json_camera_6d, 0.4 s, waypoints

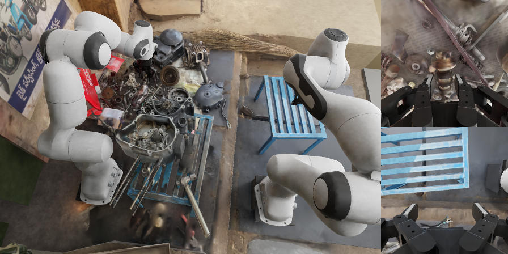R 420 -135 1066, -3 42 91, -10 90 -42, 85. L -248 -271 1426, -11 59 80, 92 37 -15, 33. Camera 1219, 2 -42 -91
{"right": {"position": [0.420, -0.135, 1.066], "rotation": [0.995, 0.101, -0.015, -0.097, 0.900, -0.425], "gripper": 0.085}, "left": {"position": [-0.248, -0.271, 1.426], "rotation": [0.386, -0.719, 0.577, 0.916, 0.372, -0.150], "gripper": 0.033}}

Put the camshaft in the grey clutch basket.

{"right": {"position": [0.420, -0.135, 1.066], "rotation": [0.995, 0.101, -0.015, -0.097, 0.900, -0.425], "gripper": 0.085}, "left": {"position": [-0.247, -0.270, 1.422], "rotation": [0.380, -0.723, 0.577, 0.919, 0.366, -0.148], "gripper": 0.000}}
